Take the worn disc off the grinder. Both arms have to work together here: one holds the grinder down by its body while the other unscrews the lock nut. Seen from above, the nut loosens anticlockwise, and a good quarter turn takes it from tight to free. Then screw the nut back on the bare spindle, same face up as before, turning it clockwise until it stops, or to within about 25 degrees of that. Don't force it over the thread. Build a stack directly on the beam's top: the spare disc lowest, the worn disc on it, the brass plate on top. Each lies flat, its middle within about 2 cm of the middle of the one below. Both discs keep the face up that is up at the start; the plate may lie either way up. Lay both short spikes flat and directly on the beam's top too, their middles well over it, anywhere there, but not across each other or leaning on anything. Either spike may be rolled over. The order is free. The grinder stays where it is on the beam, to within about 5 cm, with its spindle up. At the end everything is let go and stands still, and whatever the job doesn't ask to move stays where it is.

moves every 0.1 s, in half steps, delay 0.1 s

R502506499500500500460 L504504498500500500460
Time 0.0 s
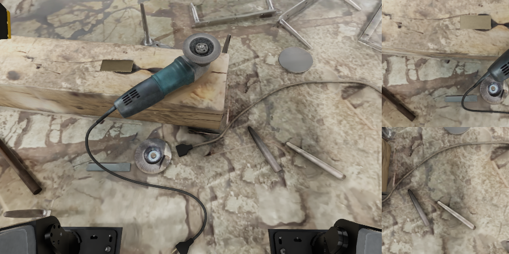C565 R577556310501589546600500497093 L424555312500588548600500499093

R503510496500498500460 L505508497500500500460
R507530492500494500476 L517526493500502500472
R509540488504488498500 L528536492503504501492
R514552483508480498500 L537542489505506502500
R511550483515472499500 L541538492510506502500
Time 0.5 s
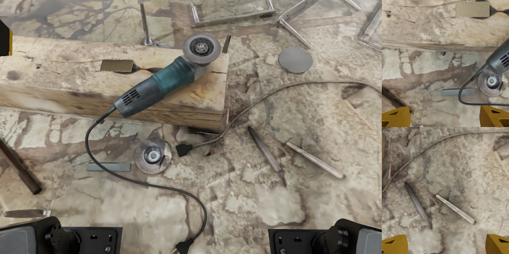C565 R579564308501591540600501497052 L427563310502591542600499496047

R511550487518464499500 L540540494513506502500
R507552492520460499500 L541542496512506501500
R505554497520454499500 L540544499510508502500
R504556495520450499500 L541542501510508502500
R505554497521446498500 L544542501510510502500
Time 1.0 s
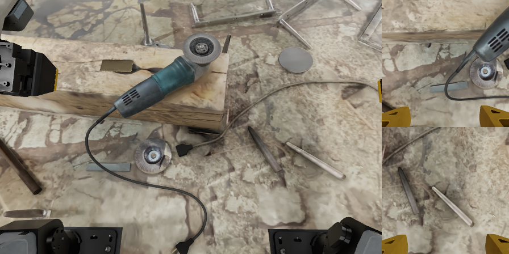C565 R583580302492591540599503513052 L437576305506592539599499487047

R503554496522444499500 L543544500512510501500
R499556498522442499500 L543544500512510501500
R499558498521440500500 L543544500512510501500
R499564498519442501500 L546544500511510499500
R498570496515442503500 L547544502509510500500
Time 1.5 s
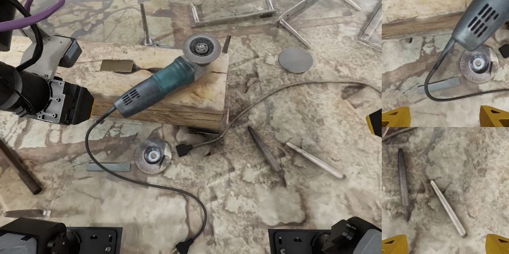C565 R586595298480589541592503539052 L446590301509593535597499476047

R497574495515444503500 L547544502509512500500
R497572495516446505500 L547544502511512499500
R497572495516450505500 L547548502508512498500
R497572495516452505500 L548548501508510498500
R497572495514458506500 L550548505508510498500
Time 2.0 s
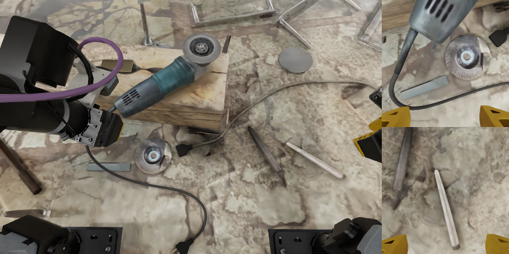C565 R589612296467587536578503563052 L455603297512594531594499465047

R497572495514462506500 L552554504506510499500
R495562496513470507500 L551558502506508499500
R495550496512476505500 L552558504506508499500
R493530499512482505500 L552556504507506496500
R490518498510488506500 L551552507507506496500
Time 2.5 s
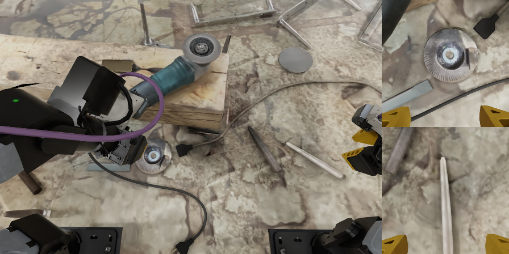C565 R591626294461586531565502576052 L465616293514595527589500455047

R487506500506492508500 L538532511507502496500
R483502498506496511500 L536526512509500495500
R480498497502496512500 L532524513509498495500
R479498495502498512500 L531528506508500498500
R479498495500498513500 L523524506
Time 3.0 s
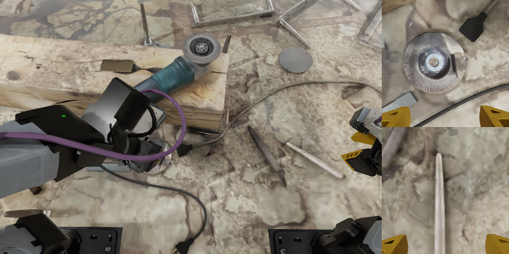C565 R592628295461586532562498578052 L472625292516595527587499450047

R479496495500498513500 L520516507505498497500
R481498494499498512500 L518512508505496497500
R485496492500500509500 L517514507
R486496491498500508500 L515514503
R489498492497500506500 L513514502504498500500
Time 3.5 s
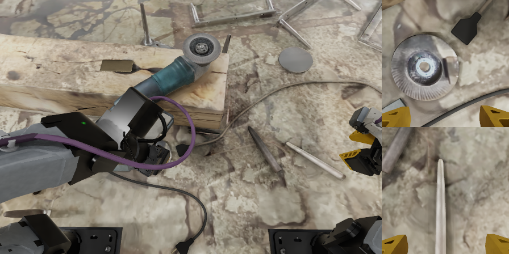C565 R590628295458584534561499579052 L475629292516595527586499450047

R492498493 L509510504
R496500497 L510508506
L507508505
L507506505
L505504504
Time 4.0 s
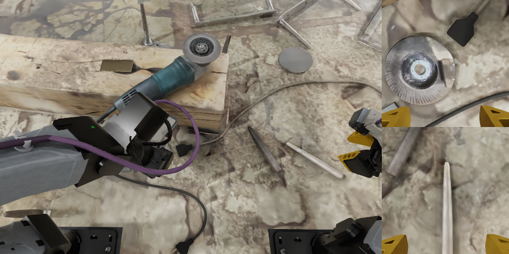C565 R589627294456584533561501579052 L477631291516595527586500449047

L503502505
L500502504
L500502504
hold
hold
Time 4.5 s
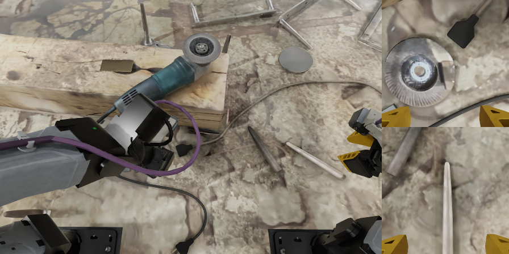C565 R589627294456584533561502579052 L477631292516595528587500450047

hold
hold
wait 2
R501504502 L502506499
R501510502 L503512501
R497528504 L505528504
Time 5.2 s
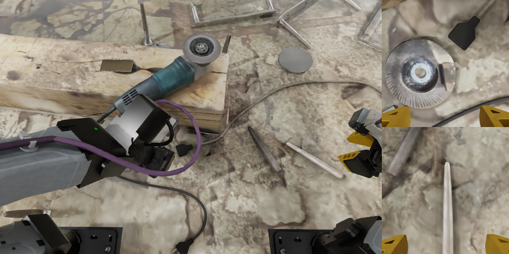C565 R589627294456584532561502579052 L477632292516594529587501450047

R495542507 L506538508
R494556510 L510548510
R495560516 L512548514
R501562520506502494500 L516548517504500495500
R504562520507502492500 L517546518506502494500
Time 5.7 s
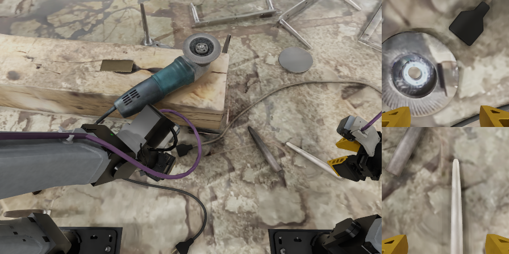C565 R586636293453583530560505579052 L477641291513596526587501450047

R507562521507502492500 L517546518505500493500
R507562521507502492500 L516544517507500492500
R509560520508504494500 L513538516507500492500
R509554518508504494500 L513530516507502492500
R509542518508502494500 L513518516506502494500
